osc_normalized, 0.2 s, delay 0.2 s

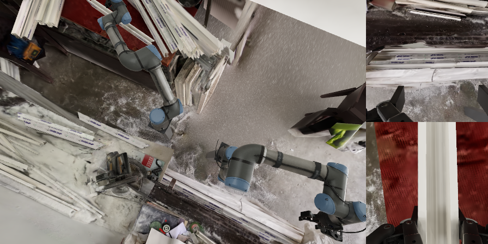R -583 -978 204, -6 -33 -94, -98 18 0, 43. L 195 759 439, 48 -1 -87, 0 -100 1, 87. Camera 194 2 1518, -18 -9 -98, -45 89 0

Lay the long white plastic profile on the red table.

[0.006, 0.003, -0.027, 0.000, 0.000, 0.000, 0.93, 0.000, 0.000, 0.000, 0.000, 0.000, 0.000, -1.00]
